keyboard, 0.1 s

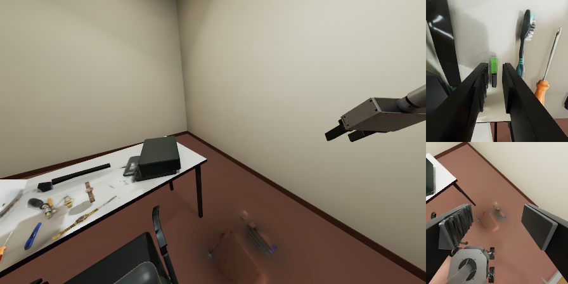R 440 187 426, -3 76 65, 100 4 1, 72. L -941 610 270, -7 99 8, 75 0 66, 19. Base. Camera 648, 0 44 90, 100 0 0

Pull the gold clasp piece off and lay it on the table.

R> x1 L> d2 r17 w1
